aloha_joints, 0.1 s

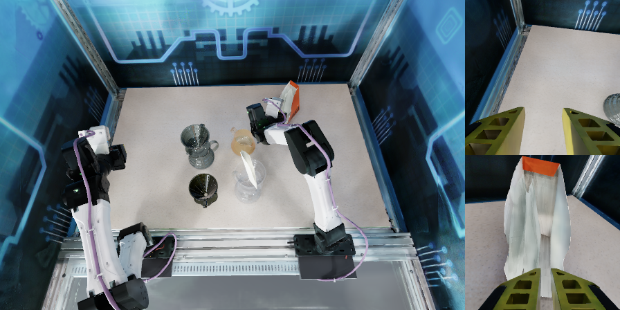R joints 26 131 81 9 61 19, 527 -211 73, 71 -62 -33, -55 -78 28, 8. L joints 22 43 52 -43 10 6, 249 372 268, 81 15 -57, 17 -98 0, 35. Camera -157 -12 941, 49 2 -87, -1 -100 -2
[0.379, 0.752, 0.903, -0.757, 0.169, 0.106, 0.38, 0.450, 2.293, 1.416, 0.166, 1.062, 0.337, 0.09]

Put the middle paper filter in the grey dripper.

[0.379, 0.752, 0.903, -0.757, 0.169, 0.106, 0.39, 0.435, 2.318, 1.471, 0.166, 1.039, 0.315, 0.08]
